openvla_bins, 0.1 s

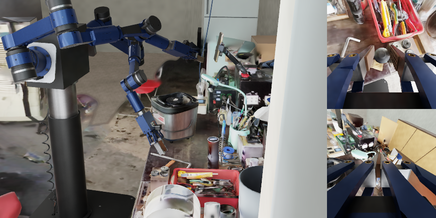R 161 -218 1781, 77 24 59, 60 5 -80, 0. L -5 181 1801, 49 87 0, -37 21 -91, 32. Camera 969, 0 -93 -37

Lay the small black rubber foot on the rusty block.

128 128 128 128 128 128 0 125 133 121 130 145 132 69
